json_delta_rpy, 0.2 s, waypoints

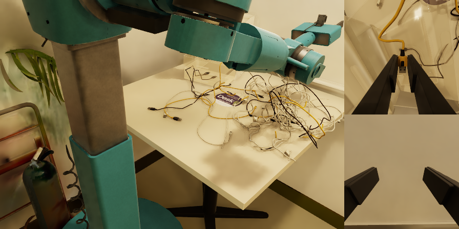R 897 -254 318, 99 -4 15, -6 -99 11, 71. L 702 158 140, 24 -11 -96, -96 12 -25, 15. Camera -332 -653 616, 59 61 -53, 72 -69 0

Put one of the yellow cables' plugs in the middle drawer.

{"right": {"position": {"x": 0.0, "y": -0.1, "z": 0.2}, "grip": 1.00}, "left": {"position": {"x": -1.0, "y": -1.2, "z": -12.5}, "rotation": {"roll": 0.2, "pitch": 0.2, "yaw": -0.2}, "grip": 0.00}}
